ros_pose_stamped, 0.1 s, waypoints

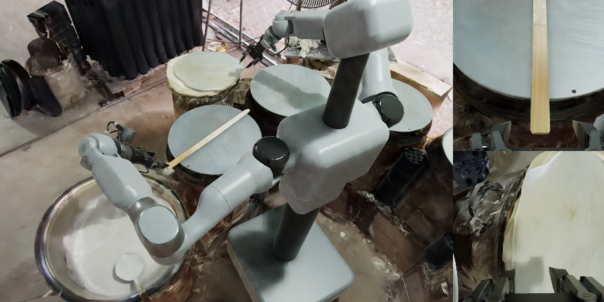R 709 -104 870, 39 42 -82, 66 49 57, 34. L 318 449 870, 21 -61 -76, -94 -34 1, 65. Camera -415 549 1785, 57 -29 -77, -44 -90 1
right_pose: {position: {x: 0.7093, y: -0.1037, z: 0.8703}, orientation: {x: 0.415, y: 0.859, z: 0.288, w: 0.089}}
right_gripper: {position: 0.0342}
left_pose: {position: {x: 0.3176, y: 0.4487, z: 0.8697}, orientation: {x: 0.769, y: -0.539, z: 0.279, w: 0.200}}
left_gripper: {position: 0.0650}

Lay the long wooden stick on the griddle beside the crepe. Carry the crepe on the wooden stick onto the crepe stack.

right_pose: {position: {x: 0.7091, y: -0.1011, z: 0.8719}, orientation: {x: 0.415, y: 0.857, z: 0.294, w: 0.088}}
right_gripper: {position: 0.0349}
left_pose: {position: {x: 0.3177, y: 0.4480, z: 0.8695}, orientation: {x: 0.770, y: -0.538, z: 0.279, w: 0.199}}
